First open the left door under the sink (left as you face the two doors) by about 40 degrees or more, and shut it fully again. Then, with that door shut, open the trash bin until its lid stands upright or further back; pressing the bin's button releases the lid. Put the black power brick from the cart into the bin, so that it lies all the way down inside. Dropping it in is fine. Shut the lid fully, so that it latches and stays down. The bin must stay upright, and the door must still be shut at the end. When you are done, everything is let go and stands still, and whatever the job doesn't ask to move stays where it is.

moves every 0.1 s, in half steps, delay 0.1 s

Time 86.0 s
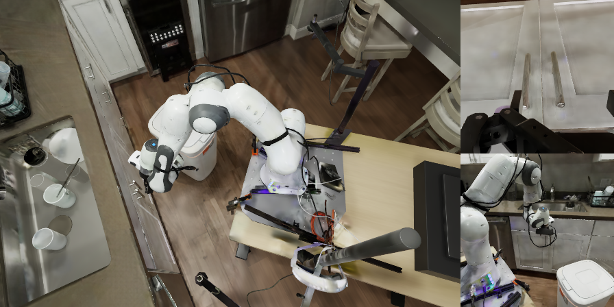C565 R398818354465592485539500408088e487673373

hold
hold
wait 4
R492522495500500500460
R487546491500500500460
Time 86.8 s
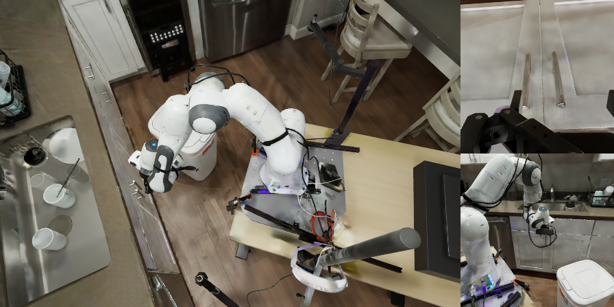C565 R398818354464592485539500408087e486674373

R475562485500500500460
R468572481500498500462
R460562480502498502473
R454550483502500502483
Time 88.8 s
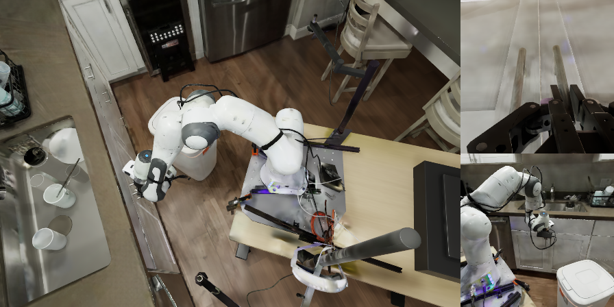C565 R387832348464592485539500408014e479689368

R502498500500500500488
R502498500500500500488
R502498500500500500488
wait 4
R529498511502508498490
R554498520503516494490
R582498527503524492490
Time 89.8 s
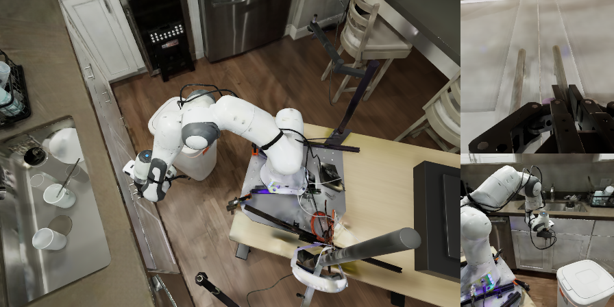C565 R388832349465592485537499407013e479688367

R599498531505528490490
R609498532505530490490
R584498523505522492490
R586498519505522492490
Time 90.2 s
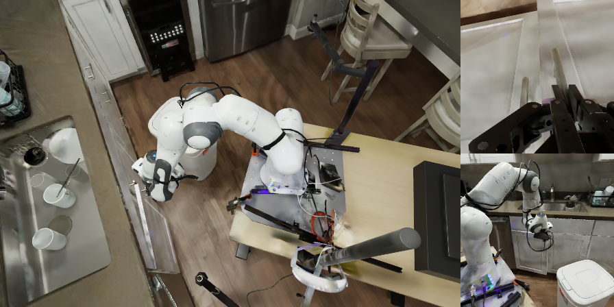C565 R400832352467594490525499403013e481683365

R589498517505524492490
R601498517505528490490
R581496513503522492490
R586496509503522492490
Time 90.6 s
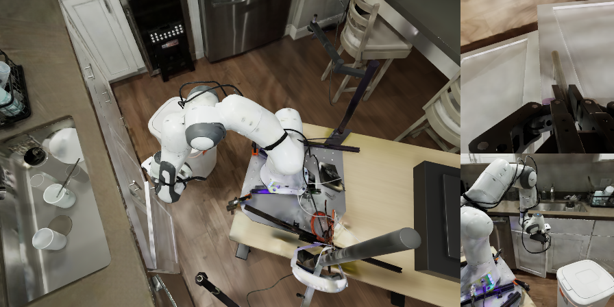C565 R411832355471596495513499401013e483678362

R588496507503524492490
R600496507503526492490
R578496504503520494490
R582496501503522494490
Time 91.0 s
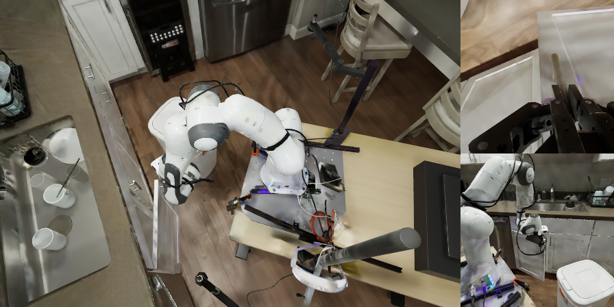C565 R423832356475597498501499400013e485675360

R587496497503524492490
R597496496503526492490
R577496496503520494490
R579496492501520494490
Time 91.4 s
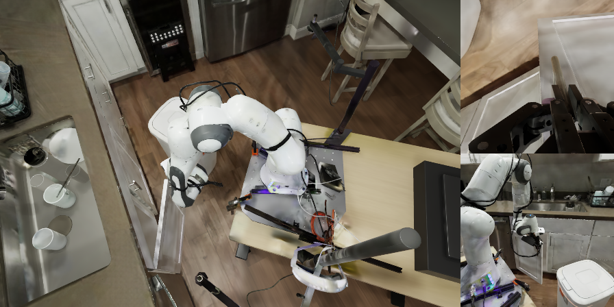C565 R435832355480598501490499401013e487672357

R584496489501522492490
R594496484501526492490
R574496488501520494490
R576496484501522494490
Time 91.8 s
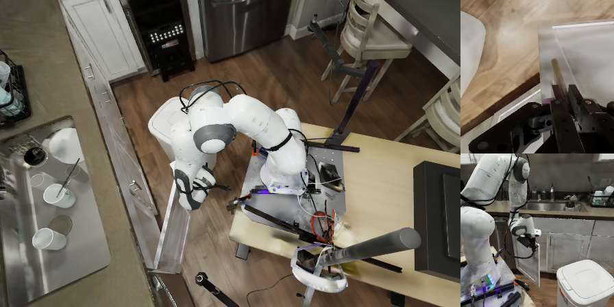C565 R446832353484599503478499402013e489670355

R581496480499524494490
R585496477499526492490
R583496475499524492490e509490489
R577496476499522494490
